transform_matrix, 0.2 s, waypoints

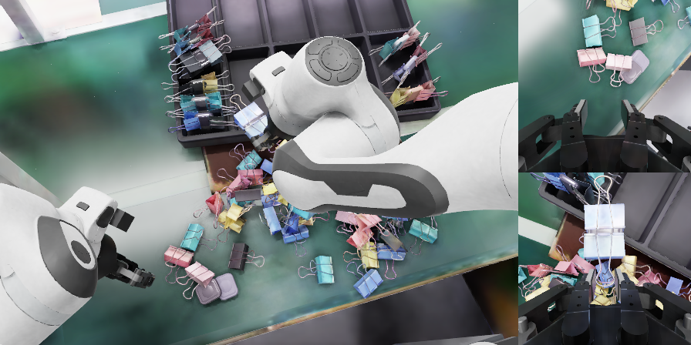R 518 -43 163, 21 13 -97, 37 -93 -4, 23. L 343 256 141, -14 -30 -94, -65 -69 32, 40. Camera 158 89 936, 36 -10 -93, -27 -96 0
right matrix: 0.902 0.375 0.212 0.518 0.355 -0.926 0.129 -0.043 0.245 -0.041 -0.969 0.163; gripper: 0.023
left matrix: 0.746 -0.650 -0.144 0.343 -0.659 -0.690 -0.300 0.256 0.096 0.319 -0.943 0.141; gripper: 0.040

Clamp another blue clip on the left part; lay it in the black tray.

right matrix: 0.938 0.290 0.190 0.546 0.275 -0.956 0.100 -0.076 0.211 -0.041 -0.977 0.161; gripper: 0.000
left matrix: 0.846 -0.522 -0.109 0.338 -0.531 -0.805 -0.265 0.235 0.050 0.282 -0.958 0.143
